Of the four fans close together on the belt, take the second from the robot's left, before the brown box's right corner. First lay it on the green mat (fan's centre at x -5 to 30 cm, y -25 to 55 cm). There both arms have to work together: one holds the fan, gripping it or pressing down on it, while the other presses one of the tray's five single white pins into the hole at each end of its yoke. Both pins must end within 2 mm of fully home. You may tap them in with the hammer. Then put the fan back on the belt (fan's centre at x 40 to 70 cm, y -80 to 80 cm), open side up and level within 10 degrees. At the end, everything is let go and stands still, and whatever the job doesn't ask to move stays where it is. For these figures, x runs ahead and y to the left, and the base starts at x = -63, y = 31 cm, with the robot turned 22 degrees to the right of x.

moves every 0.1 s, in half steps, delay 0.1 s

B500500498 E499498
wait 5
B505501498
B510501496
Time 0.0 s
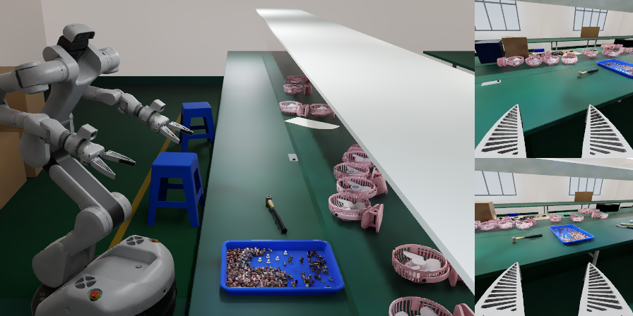C520 R397660654588535467464501407119e254612732 L442666773584540464461500408119e295607837 E500533

B515501496
B519502495
B521502495
B522503495
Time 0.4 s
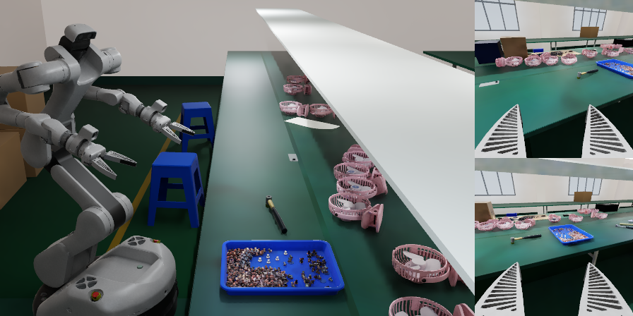C520 R400660653587535466464501407119e256612731 L445666770584540463460500408119e298607836 E500533

B522503495
B522503495
B522503495
B522503495
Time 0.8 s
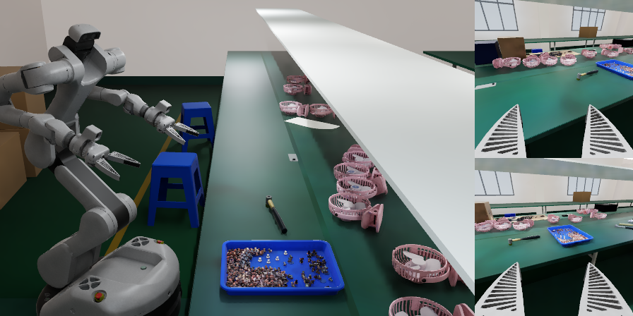C520 R403660650587535465463501407119e261612731 L450666768584540463459500409119e304607835 E500533

B522504495
B522504495
B522504495
B522503495
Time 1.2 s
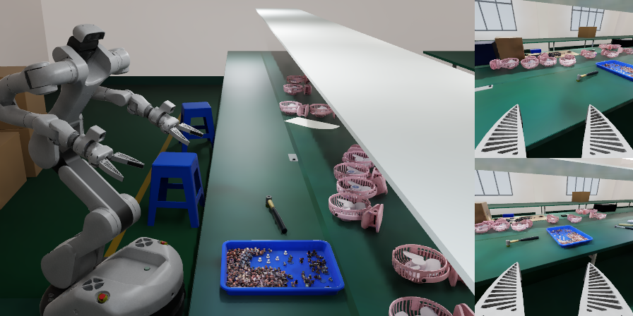C520 R407660648587535464462501408119e266612730 L455666765583540462458500409119e309607834 E500533

B522503496
B522503495
B522503495
B522503495
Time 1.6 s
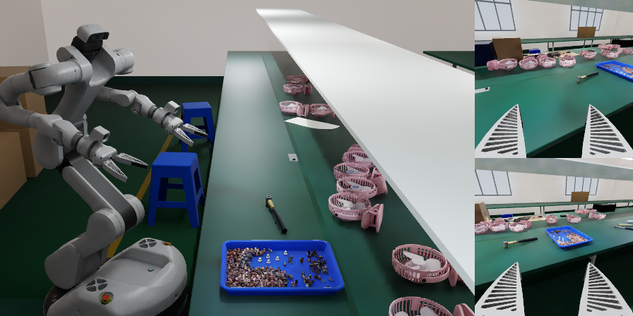C520 R411660646586535463461501408119e270612729 L460666762583540461457500410119e315607832 E500533

B522504495
B522504495
B522504495
B522503495
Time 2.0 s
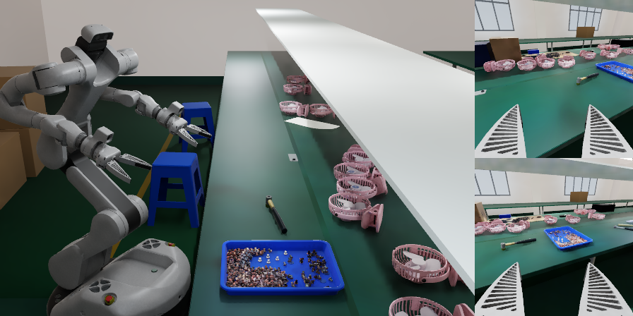C520 R415660644586535463460501408119e275612728 L465666760583540460456500410119e321607831 E500533

B522503495
B522503495
B522503495
B522503495
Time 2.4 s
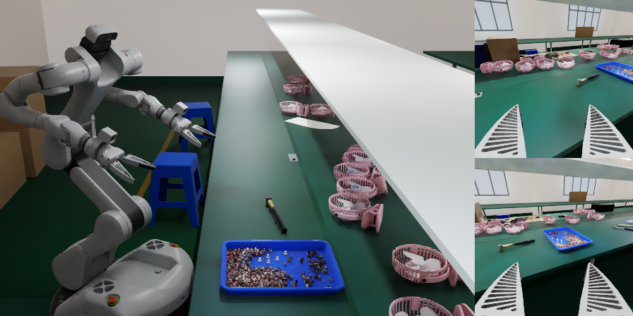C520 R418660641586535462459501409119e279612727 L470666757582540459455500410119e326607830 E500533

B522504496
B522504495
B522504495
B522503495
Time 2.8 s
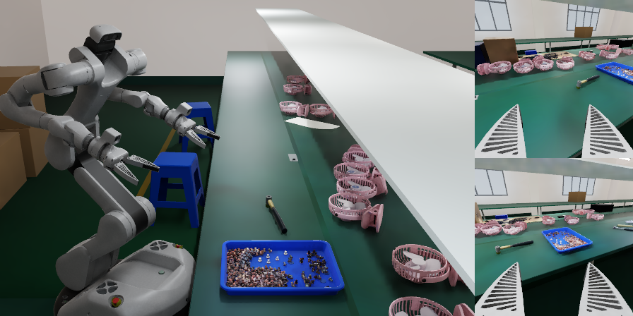C520 R422660639585535461458501409119e284612726 L475666754582540459455500411119e332607828 E500533

B521503495
B521503495
B521503495
B522503495
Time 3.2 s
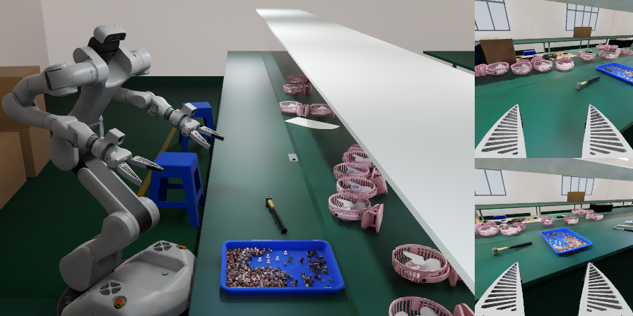C520 R426660637585535460457501410119e288612725 L479666751581540458454500411119e337607827 E500533

B522504496
B522504495
B522504495
B522503495
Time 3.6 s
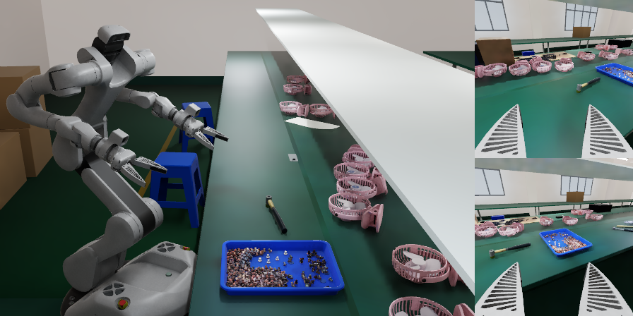C520 R429660635585535459457501410119e292612724 L483666749581540457453500412119e342607826 E500533

B522503495
B522503495
B522503495
B522503495
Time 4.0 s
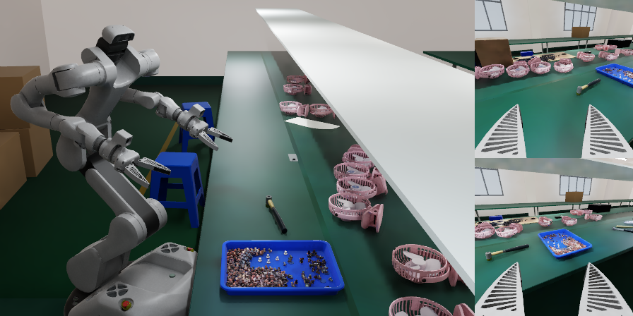C520 R432660633584535459456501410119e297612723 L488666746581540456452500412119e347607824 E500533

B522503495
B522503495
B522503495
B522503496
